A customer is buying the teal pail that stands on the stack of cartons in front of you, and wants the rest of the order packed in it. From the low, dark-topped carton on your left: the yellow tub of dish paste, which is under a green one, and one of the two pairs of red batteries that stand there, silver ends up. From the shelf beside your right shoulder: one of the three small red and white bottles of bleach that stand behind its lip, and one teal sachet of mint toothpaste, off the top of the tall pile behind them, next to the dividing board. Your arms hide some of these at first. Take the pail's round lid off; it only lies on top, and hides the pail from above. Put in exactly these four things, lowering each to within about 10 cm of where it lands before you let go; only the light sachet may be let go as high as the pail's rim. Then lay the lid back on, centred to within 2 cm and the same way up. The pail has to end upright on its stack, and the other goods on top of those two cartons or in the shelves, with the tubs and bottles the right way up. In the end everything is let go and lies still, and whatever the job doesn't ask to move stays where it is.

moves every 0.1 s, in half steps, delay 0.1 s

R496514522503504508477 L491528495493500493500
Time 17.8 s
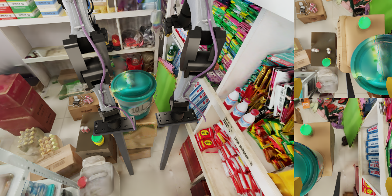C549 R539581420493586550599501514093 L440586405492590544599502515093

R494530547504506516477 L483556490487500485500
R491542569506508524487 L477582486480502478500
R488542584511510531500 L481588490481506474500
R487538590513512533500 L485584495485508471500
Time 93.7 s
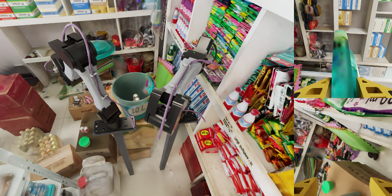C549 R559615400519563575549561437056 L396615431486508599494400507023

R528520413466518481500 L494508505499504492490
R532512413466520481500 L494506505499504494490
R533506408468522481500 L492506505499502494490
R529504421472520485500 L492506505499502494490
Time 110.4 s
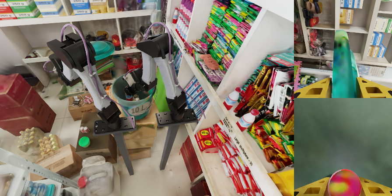C549 R468673414438565544560502580027 L395616432488509599491401508023

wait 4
R502506500
R502514500
R502518500
R500518500
R498506504
R497498506
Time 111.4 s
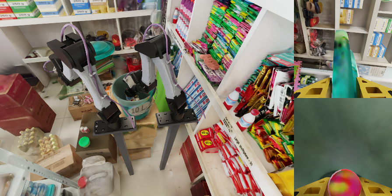C549 R469676413439567543560502580027 L395616432488509599491401508023

R497494506502500502529
R496496504502500502529
R498496504502500502525
hold
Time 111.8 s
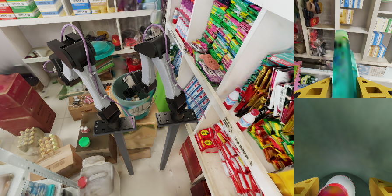C549 R468675414438565544560502580054 L395616432488509599491401508023

R502504500
R504506498
R506478497
R506448495
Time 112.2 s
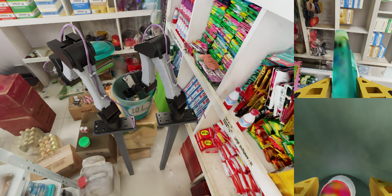C549 R468675414438564545560502580055 L395616432488509599491401508023

R510402495
R510364495
R517358488495500494500
R524374482489502489500
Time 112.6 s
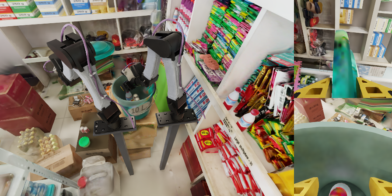C549 R467657415435559547559501581055 L395616432488509599491401508023

R536386482485508487475
R545386486481514490475
R567406492478528496487
R584426498474542500500
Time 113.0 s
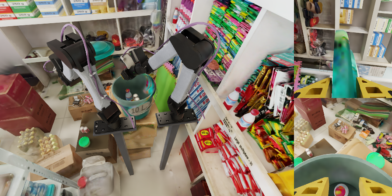C549 R468635414435559548560501580031 L395616432488509599491401508023

R601452506472554505500
R601458510475558506500
R602456514479560510500
R602450516481562512500
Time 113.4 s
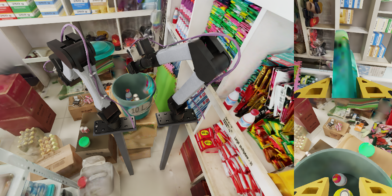C549 R480627414443562553574511566031 L395616432488509599491401508023

R604450516483564514500
R606454514485564513500
R583466508489550509500
R585470504491548507500
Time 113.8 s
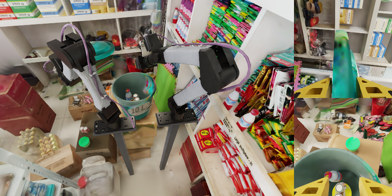C549 R493622416455564562588520543031 L395616432488509599491401508023

R591470503491550507500
R581468504495544507500
R586464500497548506500
R590466495495550507500
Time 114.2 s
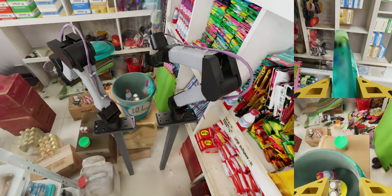C549 R503621417465566567594524525031 L395616432488509599491401508023

R580470494497544506500
R588470492497548506500
R593472485497550506500
R581474486496544504500
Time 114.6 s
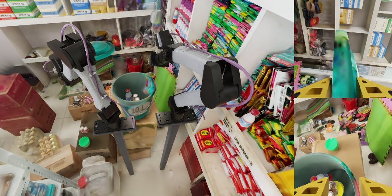C549 R513619416476567570596528507031 L395616432488509599491401508023

R584472480498548504500
R590474475496550504500
R580476478498544504500
R586474474498548504500
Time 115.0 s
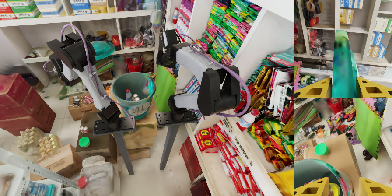C549 R524618415488569572595530487031 L395616432488509599491401508023

R587476466496550504500
R576476471498544504500
R579476462498548504500
R582480456498552504500
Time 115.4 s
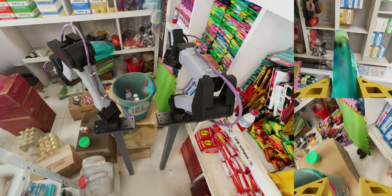C549 R534617412500570571590532469031 L395616432488509599491401508023

R571480461498544502500
R572478455500546502500
R575480449498550502500
R588478437500560504500
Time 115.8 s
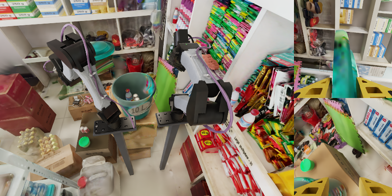C549 R543617408512571569581533452031 L395616432488509599491401508023

R590478431500564504500
R583480426500564504500
R577482422498564504500
R571482421500562504500
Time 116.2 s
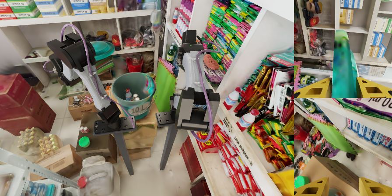C549 R555616401528572563564535431031 L395616432488509599491401508023

R566480417500564504500
R560480416502564504500
R556478414504564504500
R552478415506564503500
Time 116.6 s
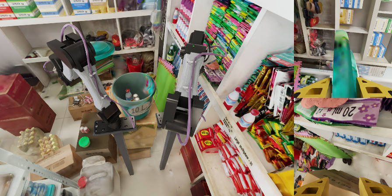C549 R564614392543572554541538417031 L395616432488509599491401508023

R548478415506562503500
R540476418506562503500
R536474418508560503500
R531472421512560501500
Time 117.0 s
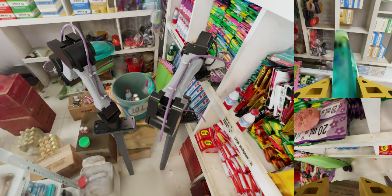C549 R572613383554572543514542410031 L395616432488509599491401508023

R529472421514562501500
R523470427516558498500
R523466427516560498500
R522464432520560496500
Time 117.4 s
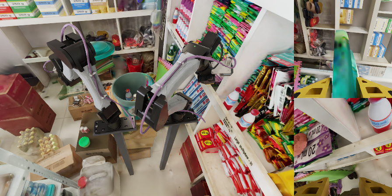C549 R577610375563571531488548413031 L395616432488509599491401508023

R520460434522558494500
R520458438523558492500
R523452442527558489500
R525444449531554485500
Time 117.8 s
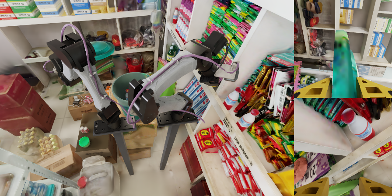C549 R581607368570569520467556424031 L395616432488509599491401508023

R530438453533554483500
R532430461536550478500
R535426468540546476500
R540424476542544474500
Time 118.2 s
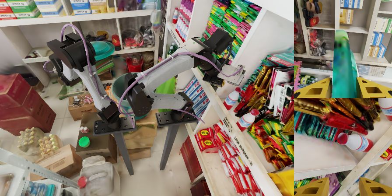C549 R586601361577563511453567443031 L395616432488509599491401508023

R542420480543540472500
R545412486545536470500
R545404486547534465500
R545396492549530463500
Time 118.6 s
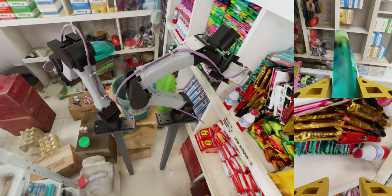C549 R592593359584554506452580465031 L395616432488509599491401508023

R546392494551528461500
R546386496550524459500
R544382498552520457500
R557400511547514461500
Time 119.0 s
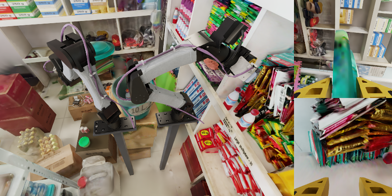C549 R600582359591540505461591488031 L395616432488509599491401508023

R564418520541508466500
R554438519532504475500
R544458518524502482500
R532470515519500484500
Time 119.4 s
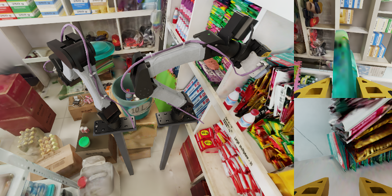C549 R610575362595530508470595504031 L395616432488509599491401508023

R528480515513498489500
R523490514509498493500
R519498512508498495500
R515500511508498497500
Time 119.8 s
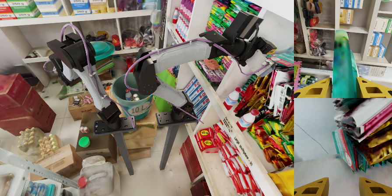C549 R614574364596527510472596507031 L395616432488509599491401508023

R511500509506498497500
R511500509506498497500
R511500509506498497500
R509500509506500497500
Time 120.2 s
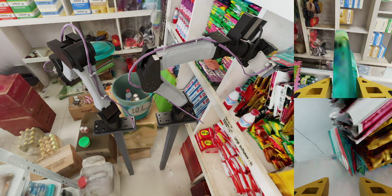C549 R617577365595529512470595507031 L395616432488509599491401508023

R507498507506500497500
R502498504
R500496498506502495500
R498494498504502496500
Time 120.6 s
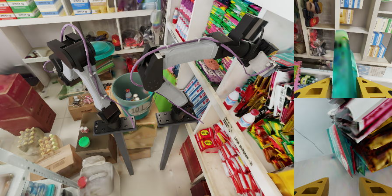C549 R619577367595529513470595507031 L395616432488509599491401508023

R496494498
R496492496506502497500
R496494496
R496494496
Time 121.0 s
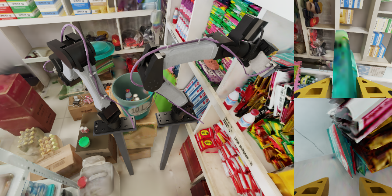C549 R619578367595529513470595508031 L395616432488509599491401508023

R496494496
R496494498
R498496498
hold
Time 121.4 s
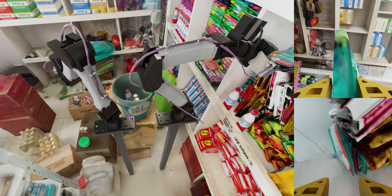C549 R619577367595528513471595509031 L395616432488509599491401508023

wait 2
R506506501
R513512505498500502500
R519518508496500504500
R523522510497500506500
R525524512497500506500
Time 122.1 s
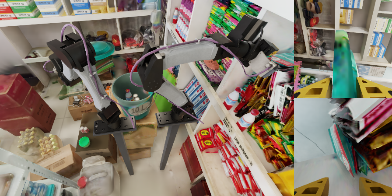C549 R620578367595528513471595509031 L395616432488509599491401508023

R525522514
R527516513
R531512511
R533508511500502498500
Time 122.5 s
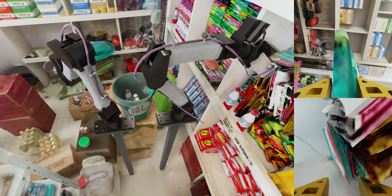C549 R623580369594530514469595508031 L395616432488509599491401508023

R533504511
R531500511
R533502509500502496500
R525502506
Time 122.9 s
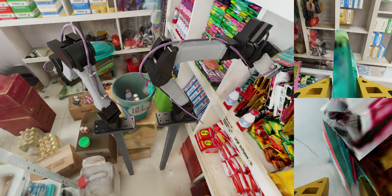C549 R627581370595529514470595509031 L395616432488509599491401508023

R516498504
R510500501500502498470
R508502499498504500470
R508506499498504502487
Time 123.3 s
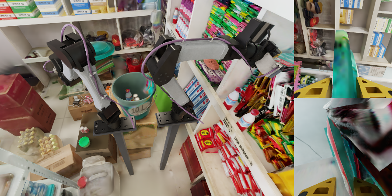C549 R629578371596523514475596510011 L395616432488509599491401508023

R502542500494502517493
R502540502496502516493
R500538500496500516493
R502520500497500508493
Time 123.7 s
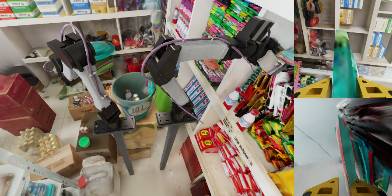C549 R630576371597520514478597511008 L395616432488509599491401508023

R502498502500500500493
R504482502503500492493
R506470501505500485493
R508460503506500481494
R511454505506500479494
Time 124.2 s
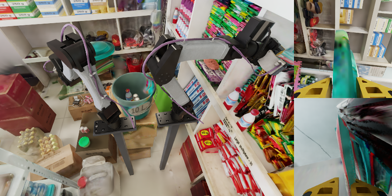C549 R630576371597520513479597511007 L395616432488509599491401508023

R506456503506500481494
R504456504506500481494
R502456502506498481494
R502456502506498481494
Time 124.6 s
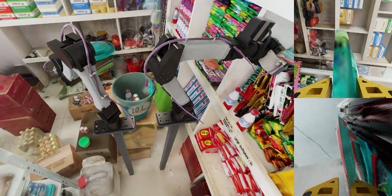C549 R631576371597519513479597511007 L395616432488509599491401508023

R502456502506498481494
R502456502506498481494
R502458502506500481494
R502460502504500484494
R502462502504498484494
R500468502505498487494
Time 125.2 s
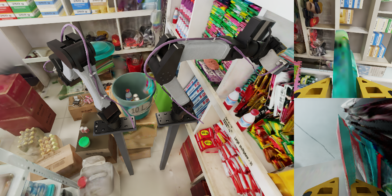C549 R632575371598517513482598512007 L395616432488509599491401508023

R498474502503498490494
R498482502501498494494
R498488502
R496494502
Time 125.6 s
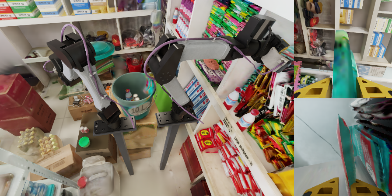C549 R632572371598512513486598514007 L395616432488509599491401508023

R498498498
R498498496
R498498496
R498498498
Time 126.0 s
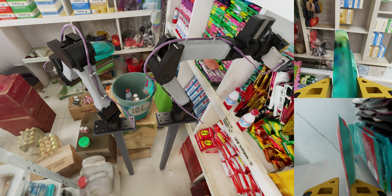C549 R632571372598511514487598514007 L395616432488509599491401508023

R498498496
R498498496
R498498496
hold
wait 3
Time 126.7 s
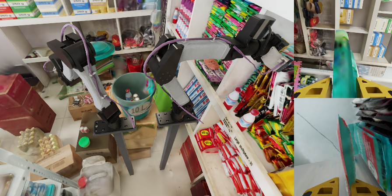C549 R632571372598511514487598514007 L395616432488509599491401508023

hold
hold
R500496500
hold
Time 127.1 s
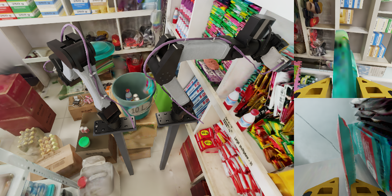C549 R632571371598512514486598514007 L395616432488509599491401508023

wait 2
R479482490
R456466482500502500493
R425442469500504500493
R406430461
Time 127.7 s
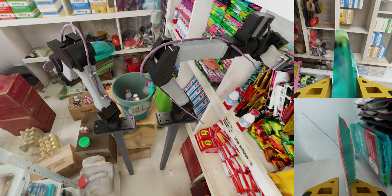C549 R626565370598510514488598514008 L395616432488509599491401508023

R408448459497506506493
R420474459495506515493
R434500466492506523493
R461524476492504525493
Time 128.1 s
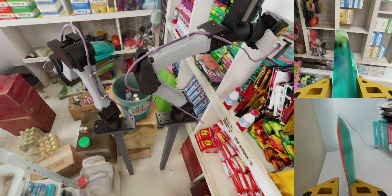C549 R611551364599504513494599516008 L395616432488509599491401508023

R456542478489504533493
R445556475484504542493
R452550477486504540493
R441554473484504544493
